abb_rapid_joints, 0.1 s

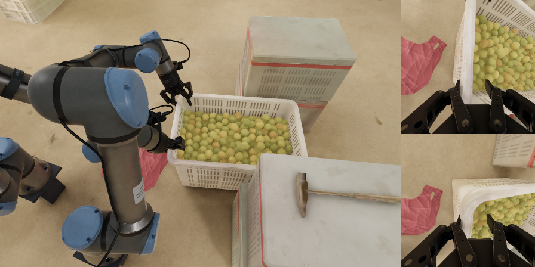R joints -71 -113 -93 -81 67 5, 583 -130 282, -3 -48 -88, 51 -76 40, 56. L joints -145 -104 -120 -18 102 -77, 386 -238 282, 47 -15 -87, 51 -76 41, 56. Camera 42 -585 1073, 48 32 -82, 56 -83 0
T_ROB_R: MoveAbsJ [-71.2,-113.5,-92.7,-81.4,67.3,4.6], vmax, fine, tool0;
T_ROB_R: g_MoveTo 56.3;
T_ROB_L: MoveAbsJ [-145.2,-104.0,-120.5,-18.3,101.8,-77.5], vmax, fine, tool0;
T_ROB_L: g_MoveTo 56.2;

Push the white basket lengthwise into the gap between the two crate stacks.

T_ROB_R: MoveAbsJ [-71.5,-113.6,-92.7,-81.4,67.1,4.3], vmax, fine, tool0;
T_ROB_R: g_MoveTo 56.4;
T_ROB_L: MoveAbsJ [-145.2,-104.0,-120.0,-18.8,101.8,-77.4], vmax, fine, tool0;
